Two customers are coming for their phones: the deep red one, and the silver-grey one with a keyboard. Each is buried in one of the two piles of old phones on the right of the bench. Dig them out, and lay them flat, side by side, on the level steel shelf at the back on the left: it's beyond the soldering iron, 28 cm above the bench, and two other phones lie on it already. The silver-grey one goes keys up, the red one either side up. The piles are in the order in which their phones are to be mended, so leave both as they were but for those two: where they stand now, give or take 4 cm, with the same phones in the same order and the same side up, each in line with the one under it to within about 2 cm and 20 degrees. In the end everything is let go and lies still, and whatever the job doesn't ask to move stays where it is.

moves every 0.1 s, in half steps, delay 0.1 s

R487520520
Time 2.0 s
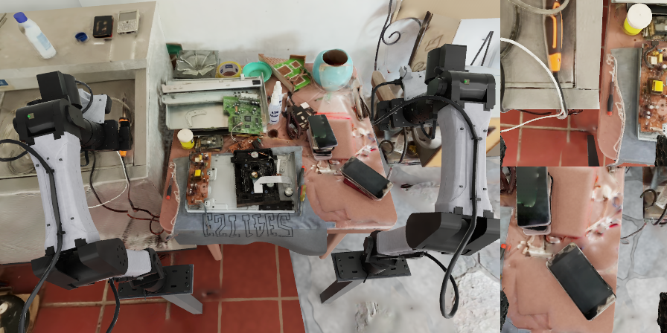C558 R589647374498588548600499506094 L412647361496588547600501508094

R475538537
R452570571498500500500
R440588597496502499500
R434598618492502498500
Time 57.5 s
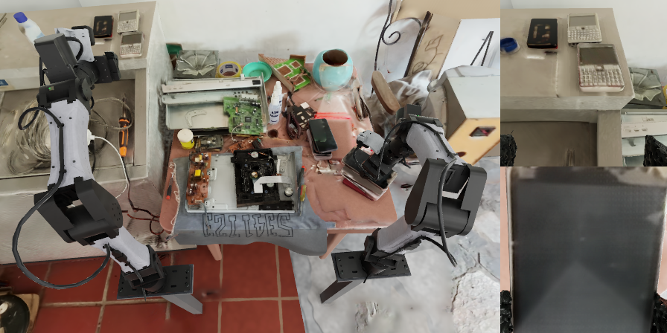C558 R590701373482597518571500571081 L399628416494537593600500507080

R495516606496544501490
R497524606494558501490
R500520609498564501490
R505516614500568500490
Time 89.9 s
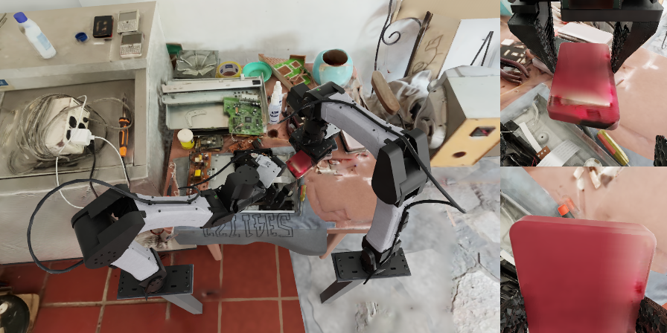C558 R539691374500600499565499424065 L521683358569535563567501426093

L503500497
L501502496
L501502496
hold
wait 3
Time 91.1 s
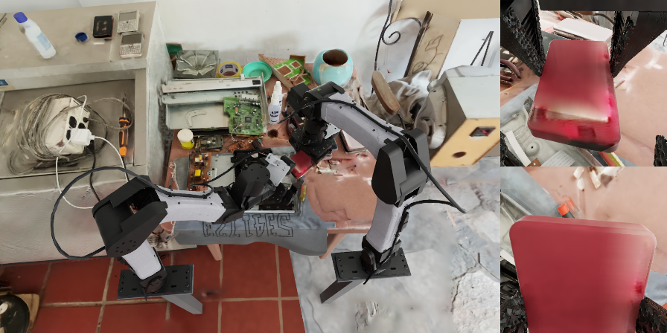C558 R539691374500600499565499424065 L528689362569537563567501426093

L535492543503502497500
L516492528
L504498517
L498508510
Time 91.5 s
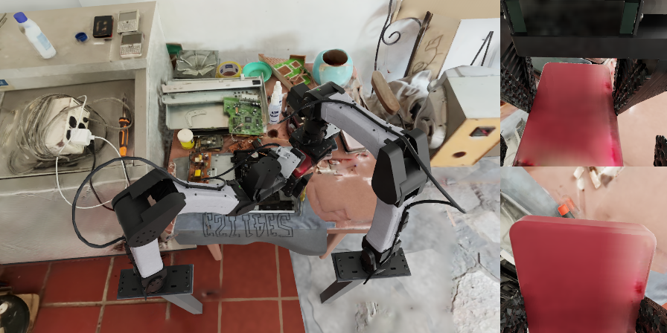C558 R539691374500600499565499424065 L534687367569534564568501426093

L496512507
L496510507
L496510507
L497508505
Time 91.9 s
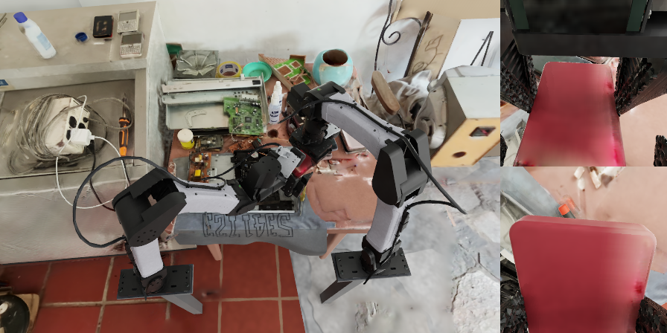C558 R539690374499600499565500424065 L534688368569535564568500427093

L500506502
hold
hold
hold
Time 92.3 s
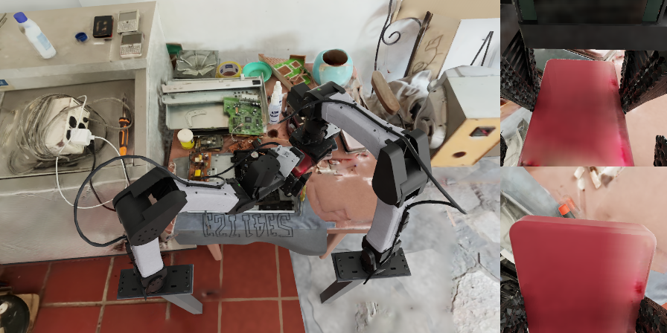C558 R539690374499600499565500424065 L534689368569535563567501426093

hold
L498500500500500500460
L498500500500500500460
L500500500500500500478
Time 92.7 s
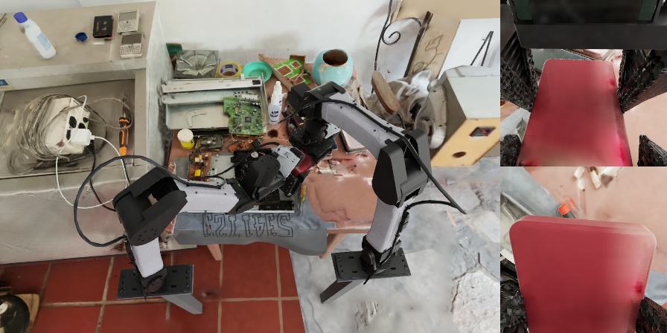C558 R539690374500600499566499424065 L534689368570535563567501425069

L500500498500500498488
L500500498500500498488
L500500498500500498488
R498502501500500500522
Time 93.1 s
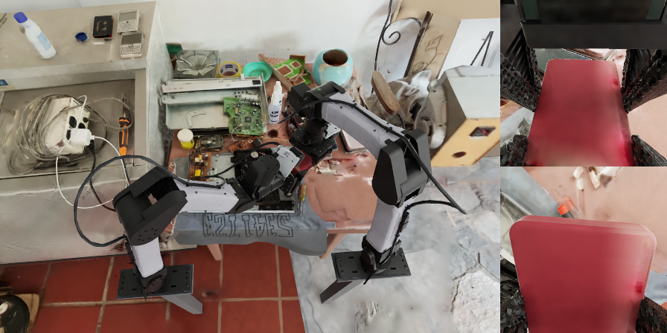C558 R539690374500600499566499425065 L533689369569535563567501426064

R498502501500500500522
R498502501500500500516
L500494498
L500494498
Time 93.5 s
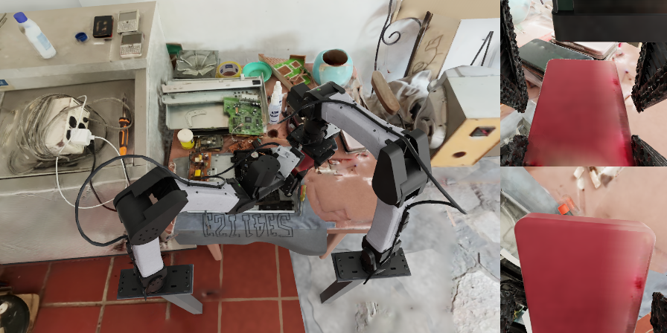C558 R539690374500600499566499425086 L534689369569536562567501425064

L498494500
R519496517 L479486485
R537490534 L460480468
R569484564502490499500 L422456450500498500490
R598480589503480497500 L394416446503494497490
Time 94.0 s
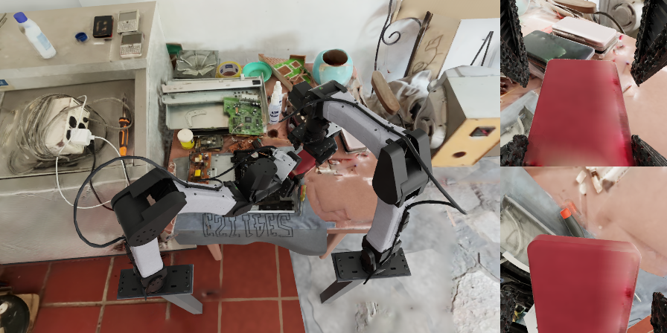C558 R541689377499600501566502425086 L530691366569538562567501425064

R611498595504456491500 L370390475505484495490
R614522589504432484500 L357392505503474497490
R606542581507416481500 L348418541499462504490
R598544589512408484500 L345446555491458510490
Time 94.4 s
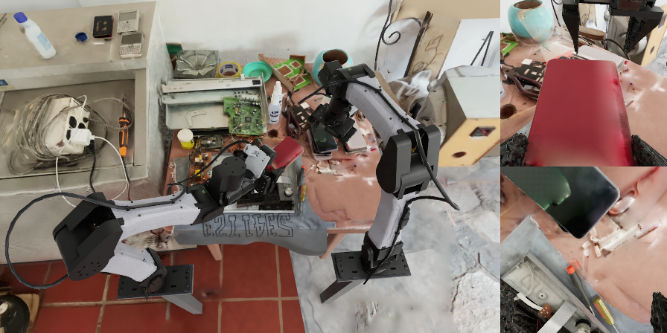C558 R557686391499600507578506437086 L512670363567527569571500430064

R593544601520406486500 L349458562488454514490
R594550605522404487500 L352446569489450512490
R593554609520408486500 L357418572495448505490
R591558608519410488500 L355402574500448502490
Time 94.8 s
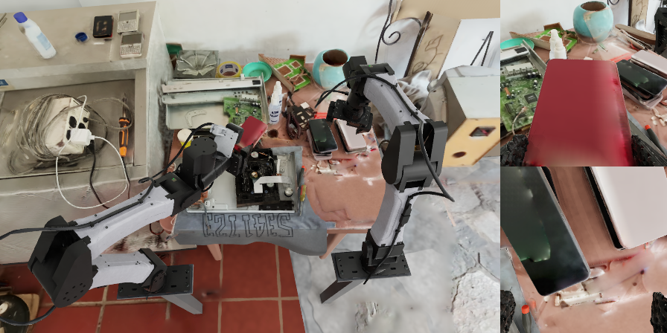C558 R573690403500599516597504474086 L490663375549531581585501448064

R575552598514428491500 L351398571500446500490
R558538590515446497500 L350402569500446502490
R531522567512464501500 L352406567500448502490
R512516546507478504500 L356414568498450501490
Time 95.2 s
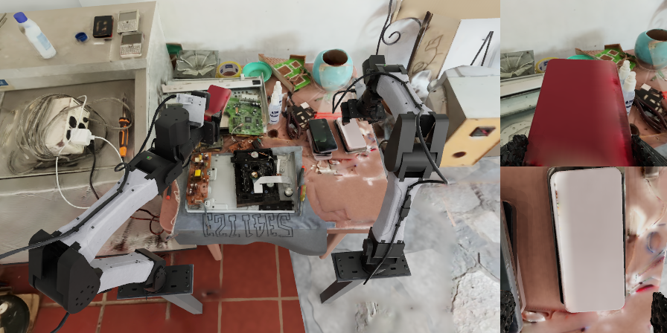C558 R586696414500598521600499505086 L468646389527527593596501472064

R501516529503486505500 L362430568493456502490
R501518523503492505500 L370436563491460502490
R502522519501496504500 L392446548491470502490
R502522519 L413454535492478500490
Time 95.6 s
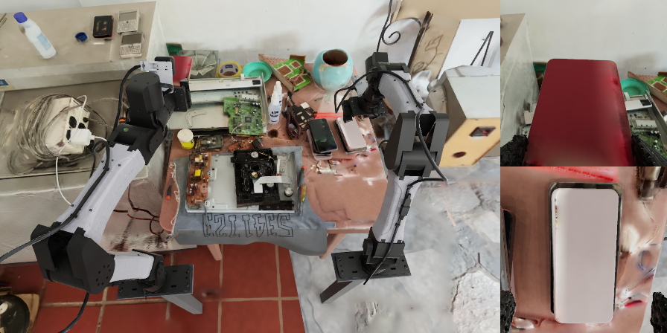C558 R587695416499597524599498512086 L446632403504525597600501495064

R502520517 L452476513492488500490
R503512513 L478490499492496500490
R502500509 L496500491492500500490
R501492504 L498498491494500501490
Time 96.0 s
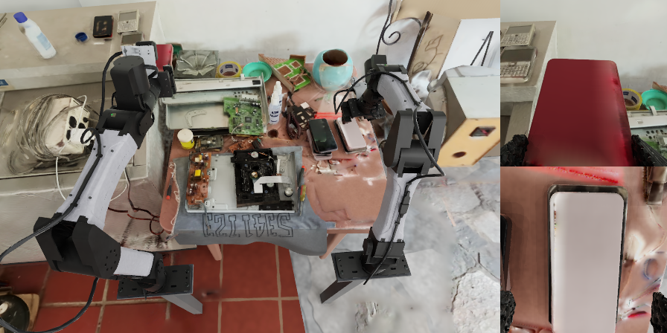C558 R587699418497597522599500513086 L438629407497526597600501503064

R500494502 L500494492
R500496500 L500492492
L499492494
L499492494
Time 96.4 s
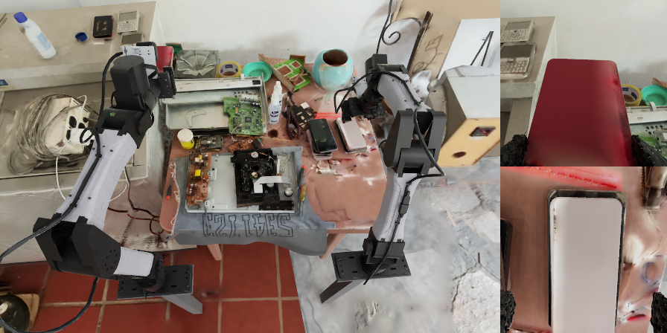C558 R587699419497597523599500513086 L438629406497528596600501503064

L499496496
L499500498
hold
L498496500
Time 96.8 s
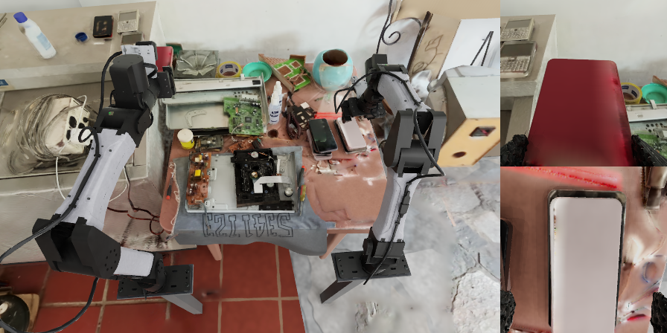C558 R587699419497597523599500513086 L438629406497529596600501503064

L498496500
L498496500
L500496500
L500496500
L500496500
L498496500
R503520497 L470498511
R503542495 L443500523
R504562493 L401502542
R505574489 L379504557
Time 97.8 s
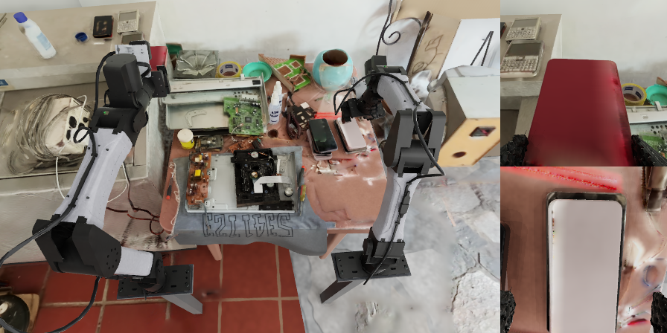C558 R587701418497597524599500513086 L431629407495529596600500506064

R503564497 L374508568500506502490
R503556503 L380508570500510502490
R501548502 L388504574499514504490
R502546500 L388508574499514504490
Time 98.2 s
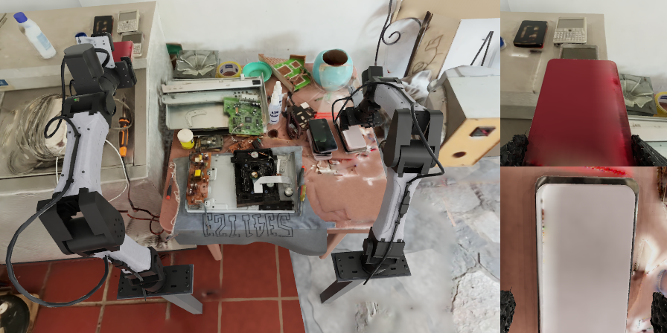C558 R587709418497597524599500513086 L406630417490531595599498512064

R501540494 L392518579495512503490
R500534492 L400536583491510502490
R500534490494500501500 L428554592487510501490
R499534485493500502500 L454568598485510501490
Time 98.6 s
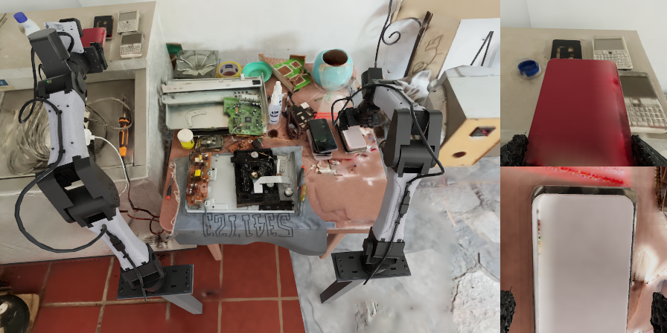C558 R587710419497596527599499513086 L385629430489529595599499512064

R499534485491500502500 L482578592486508499490
R499534485491500502500 L496580583486508499490
R499530487491500502500 L507582563488508499490
R498526489494498501500 L514578553490506500490
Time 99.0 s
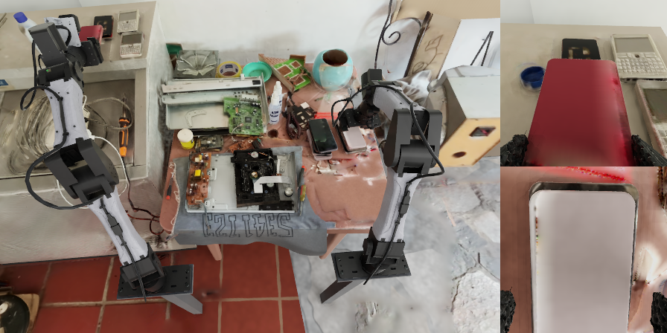C558 R587712419497597526599500512086 L377636444489531594599499512064

R499518494 L518568535492506500490
R499506498 L516556528495506503490
R500498502 L511540521
L508534518
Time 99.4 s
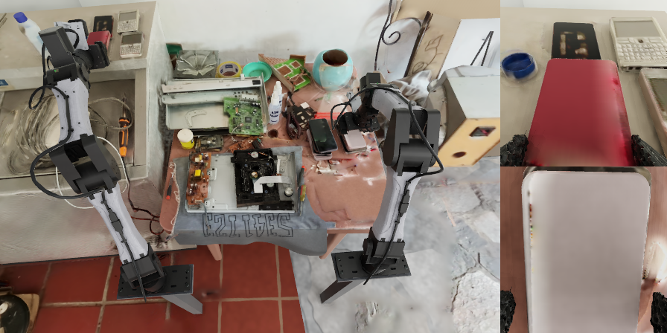C558 R587715417497597523599500513086 L378643448491534593599498511064

L510538517
L510542517495504503490
L510542517495504503490
L510542517495504503490
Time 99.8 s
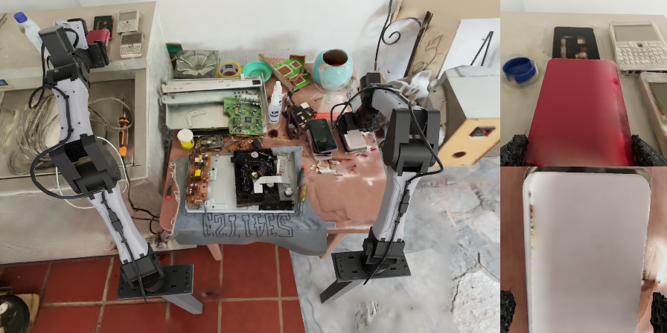C558 R587714417497597523599500513086 L378642448491533594599499510064

L509540514496502501490
L505532512
L501518504
hold
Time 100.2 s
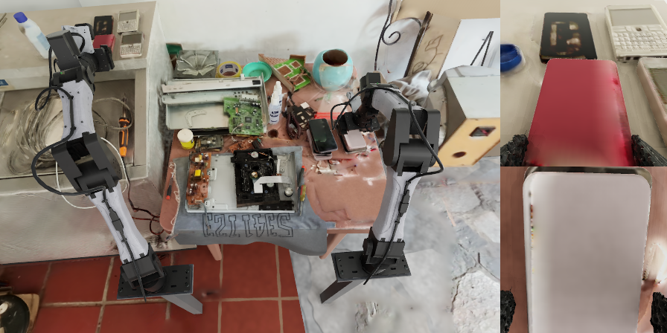C558 R587714417497597523599500513086 L380648450492535593600499509064

L497494497
L499494498
L499494498
L499494498
L499494498
L499494498
L499494498
L499494498
L499494498
R500498500500500500467 L499494498500500500514
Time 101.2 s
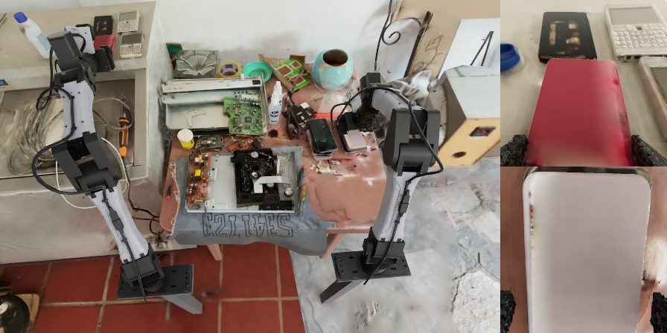C558 R587714417497597523599500513086 L380648450492535593600499508064

R500498500500502500467 L499494498500500500512
R500498500500502500483 L499496498500500500508
R500498500500500500488 L499494498
R500498500500500500488 L499496498
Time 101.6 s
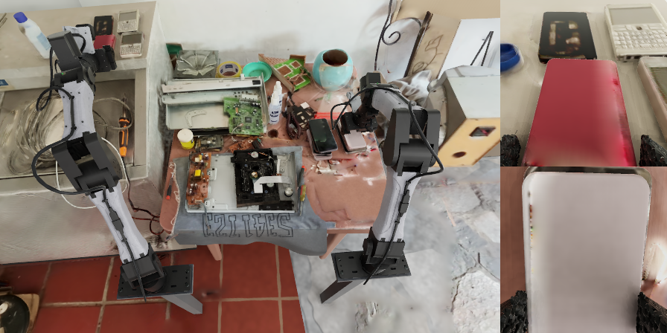C558 R587714417497597523599500513066 L380648450492535593600499508075

R500498500500500500488 L499496498
R501470496 L501484480
R502444492 L503472464
R503430443500490500490 L513450431
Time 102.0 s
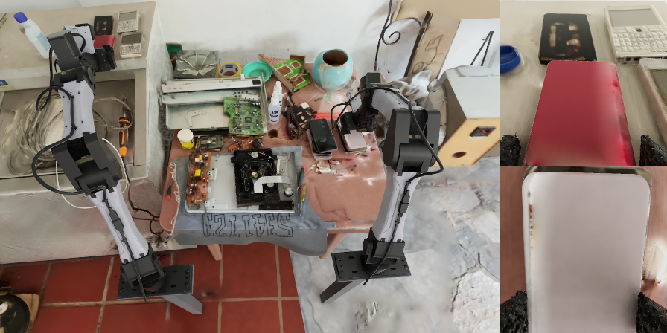C558 R587714417497597523599500513066 L380647450492535593600499508075

R506420397502480500490 L524430401
R507430353504460501490 L546420377498502500500
R505440343506442501490 L563424367
R501462350506430501490 L572450373494504499500
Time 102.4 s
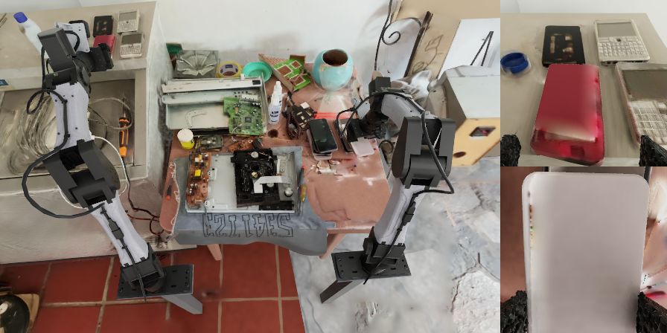C558 R589707402494598521597501523066 L385636437492533594600500509075

R498480355504422501490 L573474386490504498500
R494500365501426502490 L564498415486504497500
R492514371501432502490 L560516432484504496500
R489536401503450503490 L539532458483502494500
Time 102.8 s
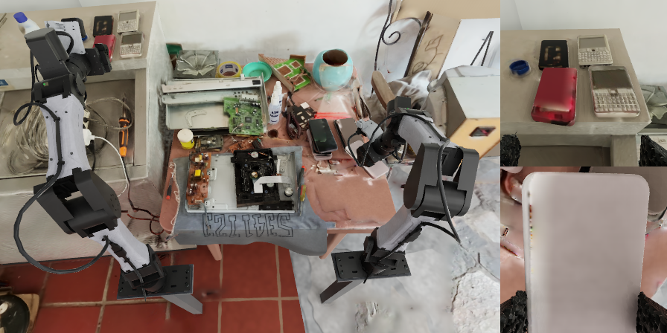C558 R592706380488597519586500552066 L394623420493530595600501507075

R487554427503466503490 L521542474483500494500
R488556466505478503490 L510542486484498496500
R493550496510486502490 L509540488486498497500
R496536516514492501490 L509538490488500497500
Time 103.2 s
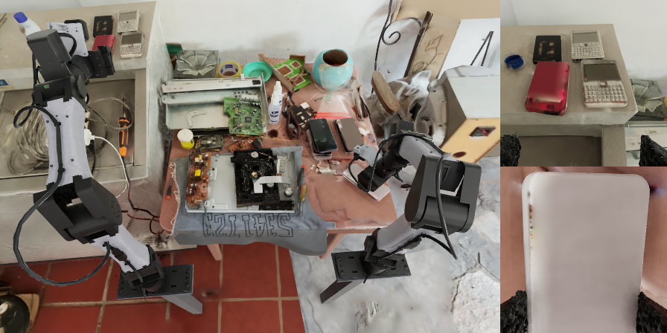C558 R590715366484598513577504564066 L397624417494532594600501506075

R496534516510496502490 L509528490491500496500
R494524507505496503490 L506510491
R495514505 L504494493
R494506501 L503492495
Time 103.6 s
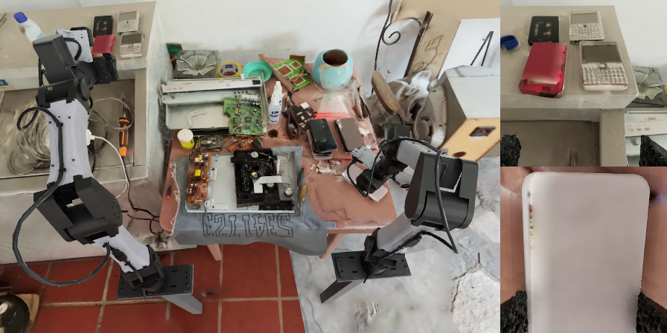C558 R591719368485597516575501566066 L398629416494537593600500507075

R492506498 L500496498
R493506496
R491506494 L499504504
R493506494 L499504504
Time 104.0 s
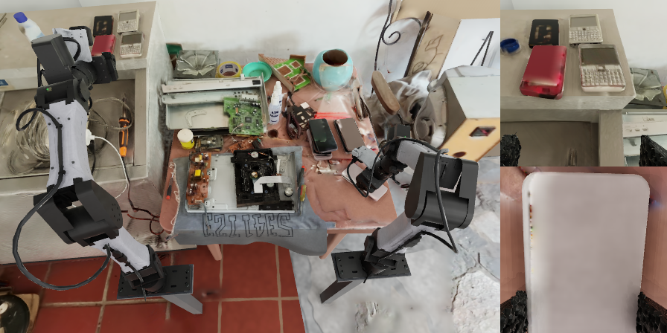C558 R591719368484597518575500566066 L398628416494536593600500507075

R495504495 L499502504
L499502504
L499502504
L499502504
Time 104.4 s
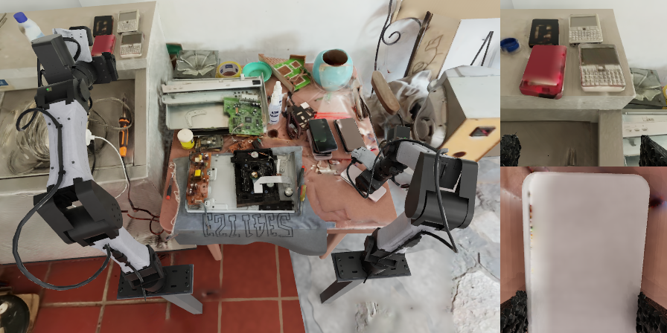C558 R590720368483597517574501567066 L398628416494536593600499507075

L499502504
L499502504
R500500500500500500521 L499502504
R500500500500500500521
R500500500500500500515
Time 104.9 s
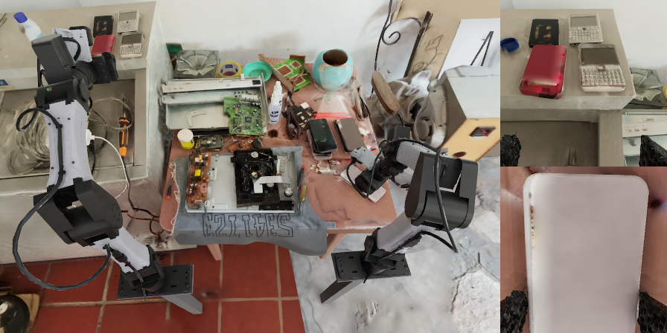C558 R590720368482597517574501567077 L398628416494536593600499507075

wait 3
R500474498
R500446498
R501398515500508498500
R501354529502514499500
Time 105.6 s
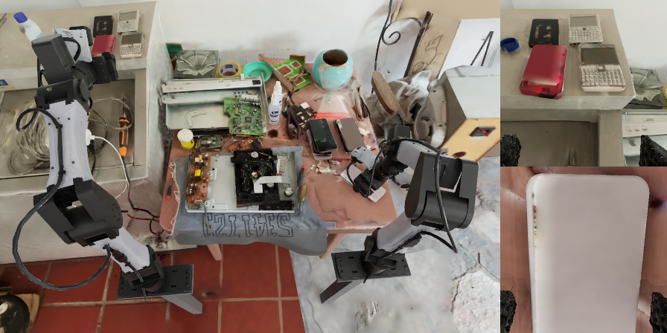C558 R590718368482597517574502567085 L398628416494537593600499507075

R497368565502528499500
R491406580494542499500
R485460587487552501500
R491496590481558502500
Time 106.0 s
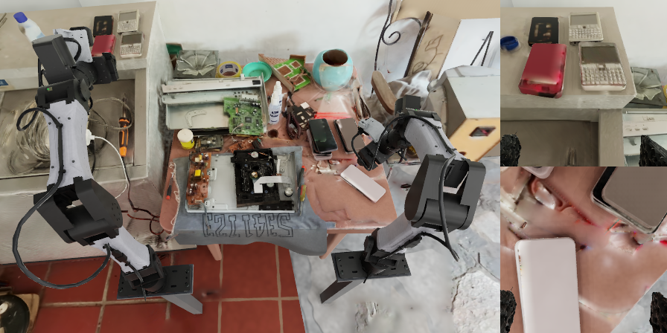C558 R590699383484595526581497559085 L398628416494537593600499507075

R498508594486564499500
R499500605491566496500
R498494617495562495500
R500494626497560495500
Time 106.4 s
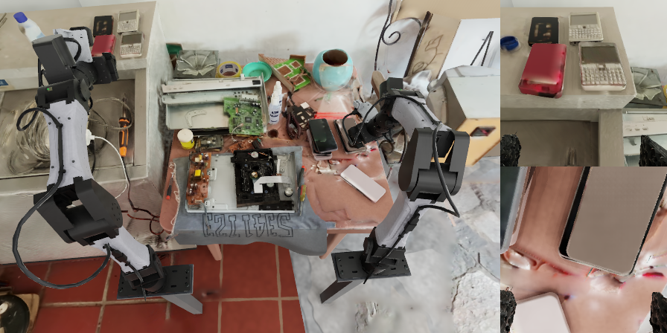C558 R588701400488596524593503537085 L398628416494537593600499507075

R503496606495548495500
R503500581493536494500
R501498537491524494500
R502496509493516494500
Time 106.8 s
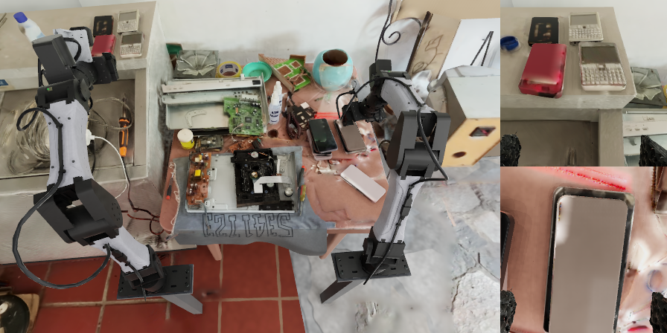C558 R587701419491596527598503519085 L398628416494537593600499507075

R500496492494512492500
R501494494494510492500
R501494494496508493500
R501494496496506493500
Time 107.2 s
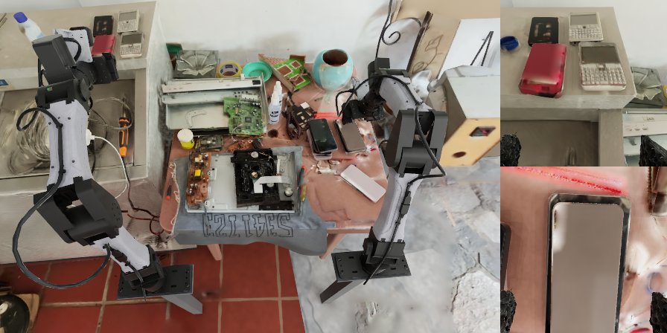C558 R587701419492596525599504515085 L398628416494537593600499507075

R500494500498504493500
R501494502
hold
R502504499
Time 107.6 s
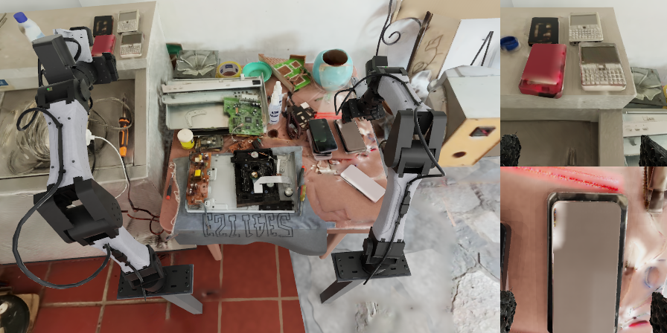C558 R587700419496597525599501513085 L398628416494537593600499507075

R500506498
R500504500
hold
hold
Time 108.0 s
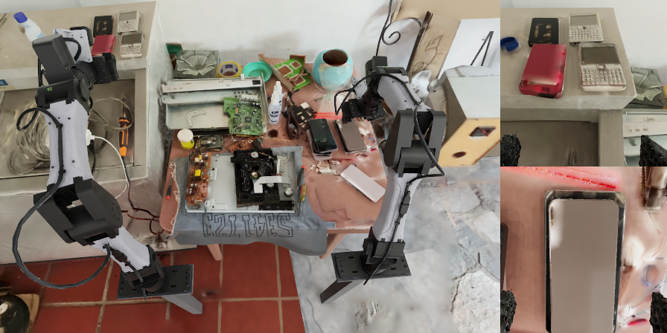C558 R587700419496597524599501512085 L398628416494537593600499507075

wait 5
R500522498
R501544494
R502566492
R503572497502498500500
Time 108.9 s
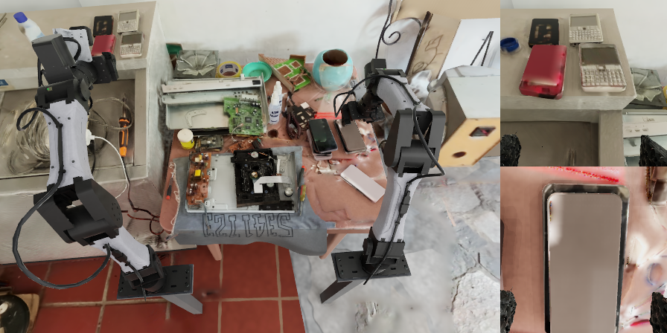C558 R587704417496598522599501512085 L398628416494537593600499507075

R504560509506498499500
R504554515508498500500
R504544515508498500500
R503536513508498500500
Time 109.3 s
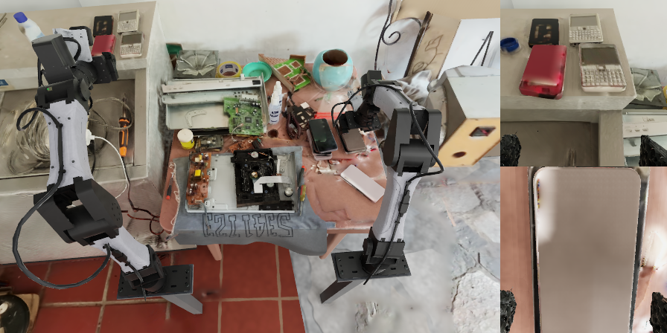C558 R587713416496598520599501512085 L398628416494537593600499507075

R503524511508498500500
R503516511506498499500
R502512509506498499500
R503512505
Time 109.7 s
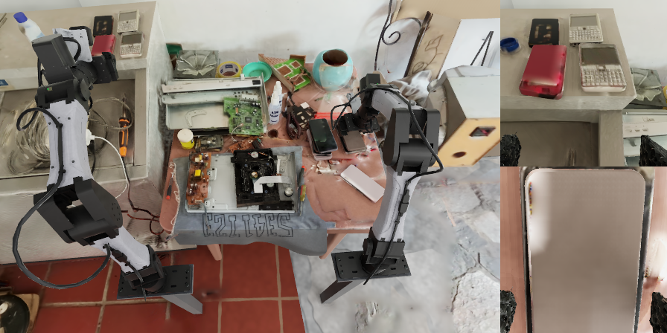C558 R587715417497598522599501512085 L398628416494537593600499507075

R503510505
R501510502
R501506502
R501504502
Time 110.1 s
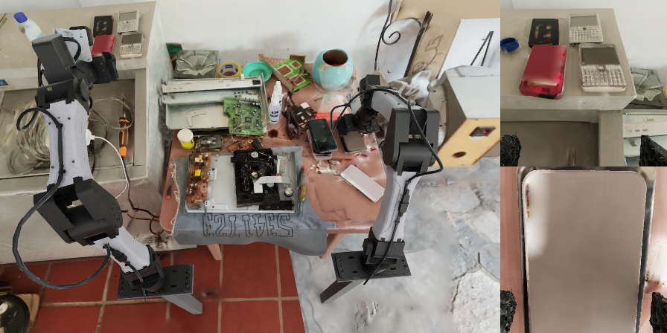C558 R588717417497597523599501512085 L398628416494537593600499507075

hold
hold
hold
hold
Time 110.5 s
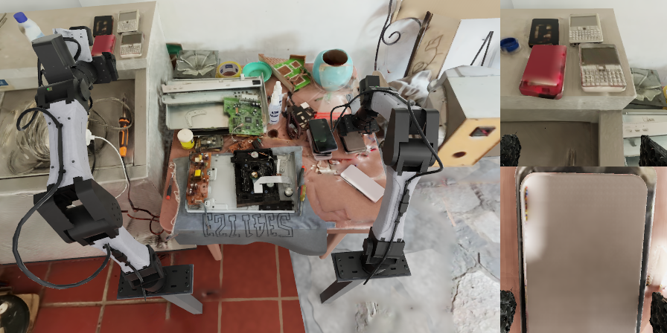C558 R588717417497597524599500513085 L398628416494537593600499507075

hold
R500498498500498502468
R500498500500500502468
R498498500500500502483
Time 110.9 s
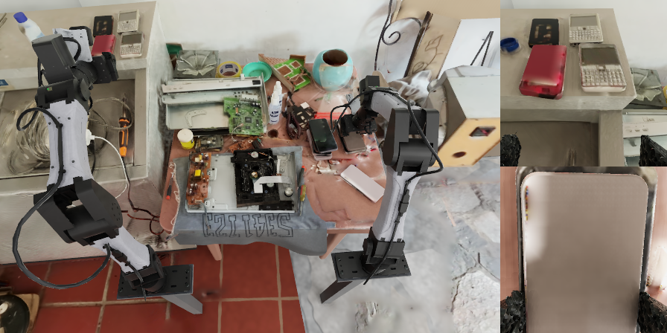C558 R588717417497597524599500514068 L398628416494537593600499507075

R498498500500500502488
R498498500500500502488
R498498500500500502488
R499470498
R499442494
R501418453500490500490
R502396416502480500490
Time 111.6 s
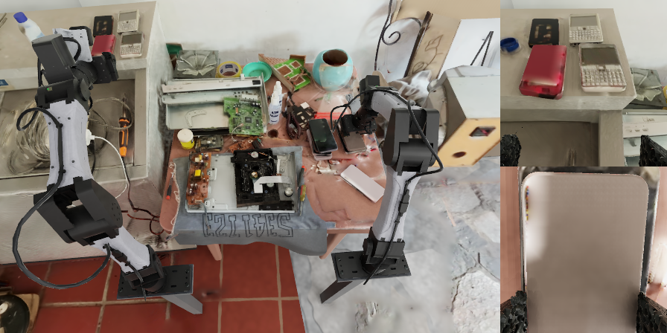C558 R587717416496597522599501514066 L398628416494537593600499507075

R505402376504460501490
R509418354506444501490
R507448352506432501490
R503470353504426501490
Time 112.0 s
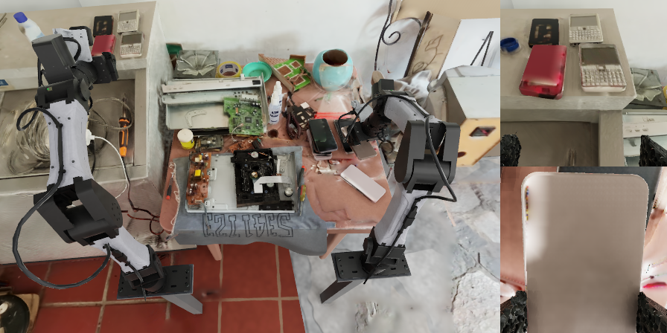C558 R589707398492597521595501531066 L398628416494537593600499507075

R497486366504430501490
R495492375506436501490
R493510402508454502490
R494526424508470502490
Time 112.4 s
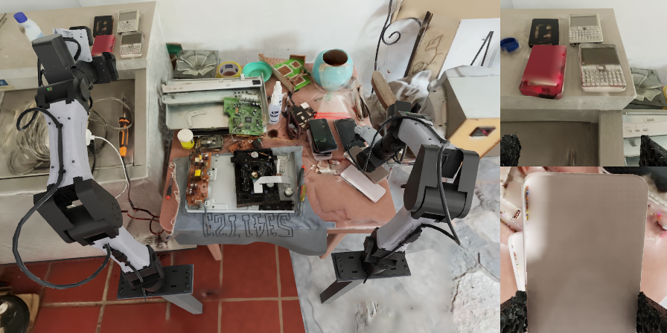C558 R591708376486598516581502558066 L398628416494537593600499507075

R494536457508482502490
R497538489512490501490
R501524515516494500490
R501516523516496500490
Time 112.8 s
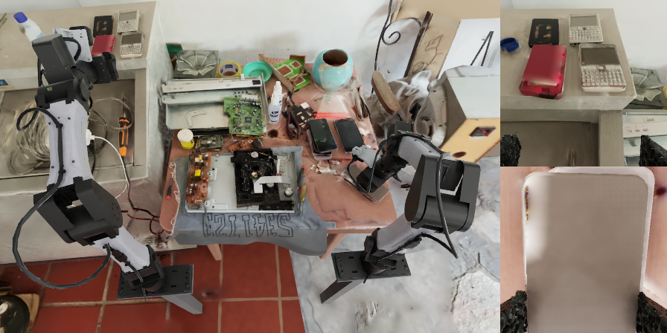C558 R589716365483598512575505565066 L398628416494537593600499507075

R502506519512498501490
R501502513508500502490
R501500506
R499500504
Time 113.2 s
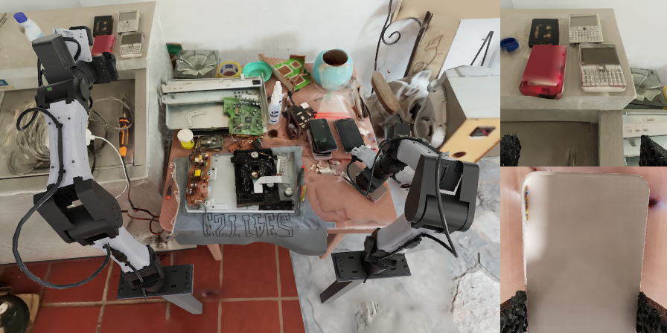C558 R590717367484597516575501566066 L398628416494537593600499507075

hold
hold
hold
hold
